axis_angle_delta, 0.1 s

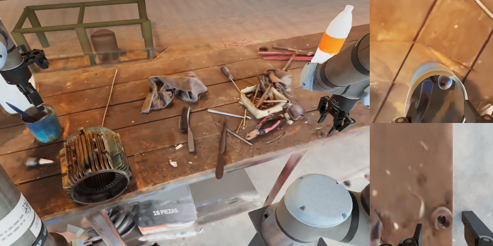R 274 -691 48, 0 0 -100, -100 0 0, 55. L 605 305 146, -1 0 -100, -87 -50 1, 61. Camera -127 -3 715, 64 -21 -74, -30 -95 0

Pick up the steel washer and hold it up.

right position: -0.1 -0.1 -2.3; rotation: -0.13 0.00 0.99 0.2; gripper: 5.5
left position: 0.0 0.0 0.0; gripper: 6.0
